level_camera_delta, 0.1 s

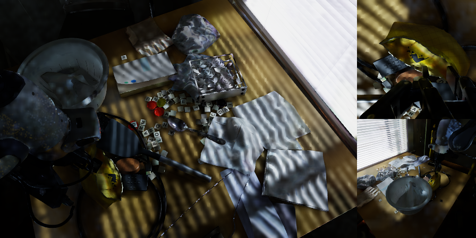R -240 629 200, 3 100 1, -89 2 45, 31. Camera 768, -3 89 46, 100 3 0

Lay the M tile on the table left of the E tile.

R575515568500478502499
